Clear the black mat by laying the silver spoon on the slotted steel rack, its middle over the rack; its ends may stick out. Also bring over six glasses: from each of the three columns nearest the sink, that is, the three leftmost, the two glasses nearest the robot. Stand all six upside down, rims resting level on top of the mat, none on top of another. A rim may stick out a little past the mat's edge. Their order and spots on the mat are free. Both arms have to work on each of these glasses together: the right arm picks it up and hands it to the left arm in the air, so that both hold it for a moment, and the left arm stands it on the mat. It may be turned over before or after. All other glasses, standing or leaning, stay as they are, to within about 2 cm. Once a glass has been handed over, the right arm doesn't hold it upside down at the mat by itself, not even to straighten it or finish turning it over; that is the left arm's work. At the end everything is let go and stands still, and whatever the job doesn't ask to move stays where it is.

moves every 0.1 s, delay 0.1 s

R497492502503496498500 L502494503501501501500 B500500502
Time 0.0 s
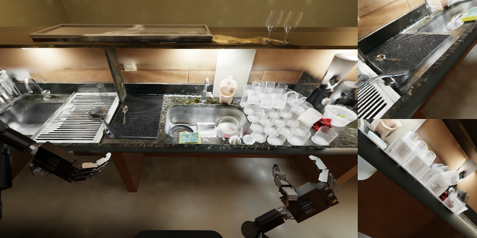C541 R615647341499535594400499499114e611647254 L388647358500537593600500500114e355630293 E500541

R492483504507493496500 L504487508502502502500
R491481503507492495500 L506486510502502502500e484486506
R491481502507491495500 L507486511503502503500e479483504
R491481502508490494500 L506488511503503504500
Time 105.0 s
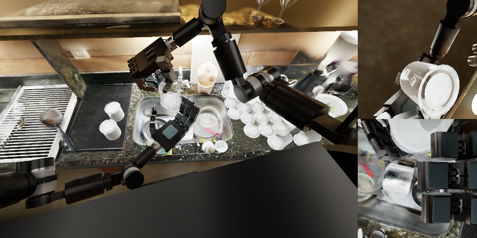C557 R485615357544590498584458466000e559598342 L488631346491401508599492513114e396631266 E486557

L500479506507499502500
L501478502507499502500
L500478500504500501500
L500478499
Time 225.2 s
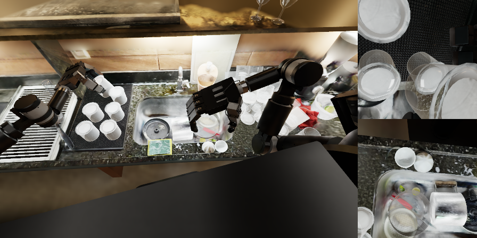C557 R542636330542591495576462448114e581634307 L400645392547588499441532575057e340604273 E486557

R505507496e513506491 L489502506499498506500
R505508497500501500500 L489502506500498506500
R504507497 L489503506499498507500
R504507497500501500500 L490503506499498506500
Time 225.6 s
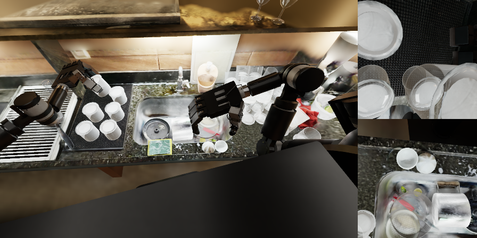C557 R544639328542591495576462447114e585636303 L394647395537593499436526573057e341602275 E486557

R504507497 L490503506500498506500
R503508497500502500500 L489505505499498507500
R502508497 L490506506499498506500
R503508497 L490506506499498506500
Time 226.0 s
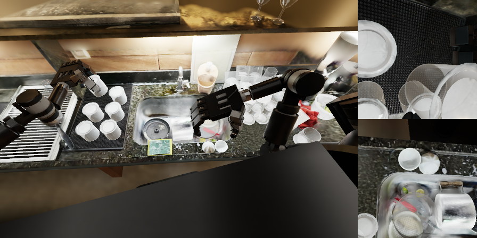C557 R545642327542591495575462445114e587638299 L390649397527596499432520570057e342602277 E486557

R503508498 L491505505499499507500
R502508498500501500500 L492507505499499505500
R501508498 L493509504499499504500
R501508497500501500500 L493510504499499504500
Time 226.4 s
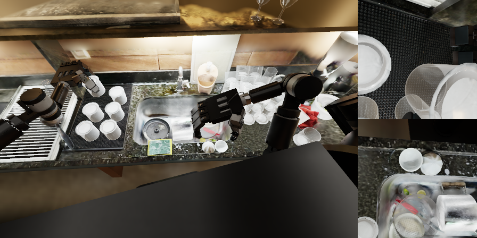C557 R546646326542591495574463444114e589639295 L385652399519598498428515568057e344602278 E486557

R502508498 L493510504500499504500
R502508498500501500500 L493509504500499503500
R501508498 L495511503
R500509498500501500500 L497512502
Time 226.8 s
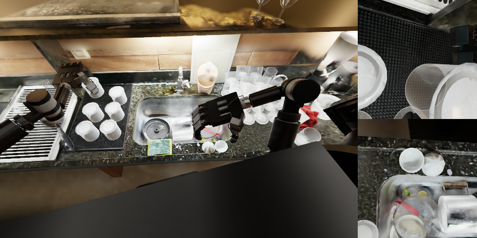C557 R547649325542591495574463443114e591640290 L382656401514599498427512567057e346604279 E486557

R500509498e508502489 L496513502
R500509498500501500500e509501489 L496513502
R500508499 L497512501
R500508499 L499513501
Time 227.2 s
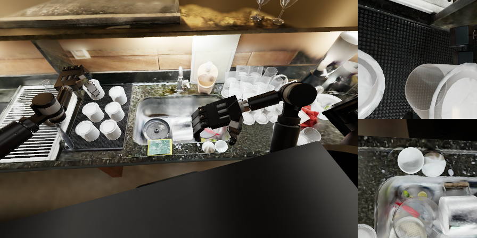C557 R547653325541591495573463442114e593640286 L380662402514599498427512567057e349606279 E486557

R500508498 L499513500
R501507498 L500511500
R501507499 L500511500
R500506499 L500509501
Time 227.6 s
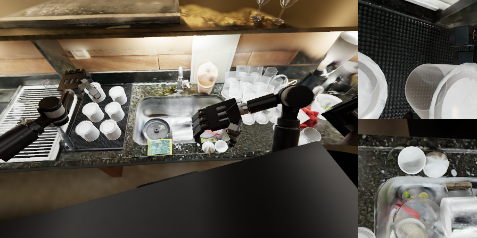C557 R547657324542591495573463442114e594641283 L380667402514599498427512567057e351609279 E486557

R500505499 L500508501
R500504499 L500507500
R500504499 L500506500
R500504500 L501506500
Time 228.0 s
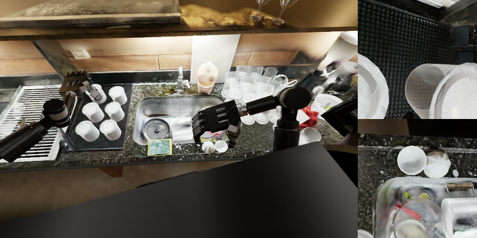C557 R547659324542591495573463442114e595641281 L380671402514599498427512567057e353611278 E486557

R500503500 L500505500
R500503499 L501505500
R500503499 L500505500
R500503500 L500504500
